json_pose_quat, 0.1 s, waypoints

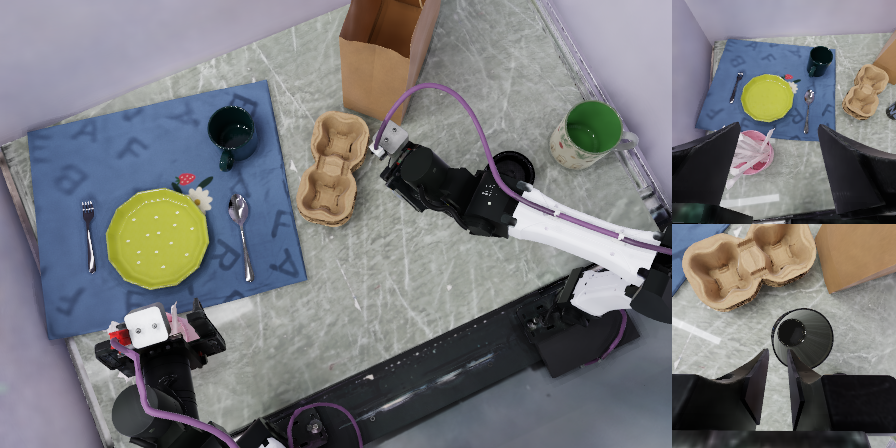R 317 -96 185, 65 22 -73, 45 -89 13, 22. L 238 325 369, 93 -11 -34, -11 -99 3, 87. Camera 66 139 1309, 20 -8 -98, -42 -91 -1
{"right": {"position": [0.317, -0.096, 0.185], "rotation": [0.028, -0.898, -0.237, -0.369], "gripper": 0.022}, "left": {"position": [0.238, 0.325, 0.369], "rotation": [0.042, 0.819, -0.037, 0.571], "gripper": 0.087}}

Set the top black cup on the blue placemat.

{"right": {"position": [0.320, -0.093, 0.185], "rotation": [0.024, -0.892, -0.242, -0.381]}, "left": {"position": [0.242, 0.326, 0.375], "rotation": [0.038, 0.810, -0.048, 0.583]}}
